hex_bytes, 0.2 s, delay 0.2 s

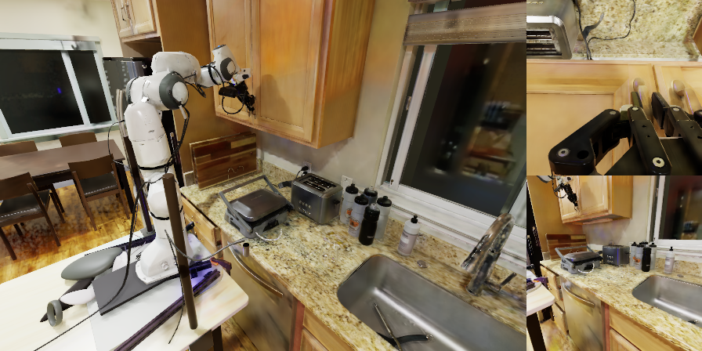R -67 254 1368, 39 86 32, -64 0 76, 15. Camera 1089, 0 44 90, 100 0 0

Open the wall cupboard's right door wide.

9187D476179F7FA751FFA
